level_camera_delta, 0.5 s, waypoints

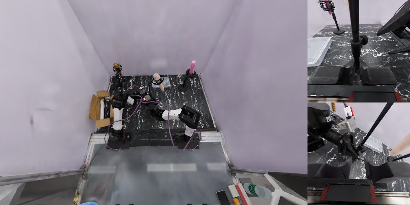R -43 823 508, -28 16 95, 87 -38 32, 45. L -42 900 575, 100 -1 -2, -2 2 -100, 13. Camera 977, -2 87 50, 100 2 0

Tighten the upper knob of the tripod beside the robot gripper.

R513485507546455435501 L496524482485503505487
